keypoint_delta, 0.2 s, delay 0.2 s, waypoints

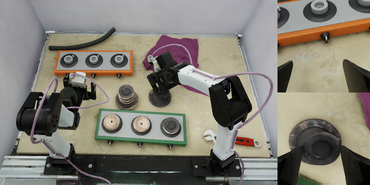R 124 914 532, -23 90 37, 86 1 52, 68. L -243 895 545, 14 22 97, 99 7 -16, 88. Camera 962, 1 87 49, 100 -1 0

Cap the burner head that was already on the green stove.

R535465557511498520496498498 L500500500
